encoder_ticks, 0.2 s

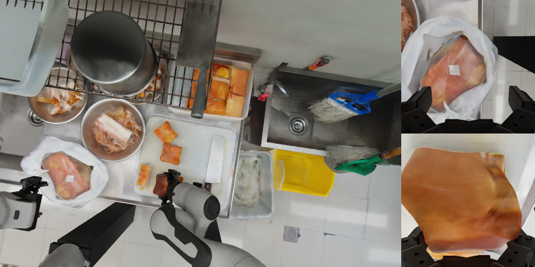R joints -50 33 71 -153 30 174 34, 388 -49 82, 0 58 -82, -100 4 3, 80. L joints -1 -40 0 -154 -1 111 44, 323 297 309, -4 -1 -100, -100 0 4, 85. Camera 562 -169 1118, 6 0 -100, 16 -99 1
1476,2423,2861,309,2385,4029,2430,80,2038,1592,2049,301,2036,3315,2554,85

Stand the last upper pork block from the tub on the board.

1478,2431,2866,319,2375,4031,2424,80,2038,1592,2049,301,2036,3315,2554,85
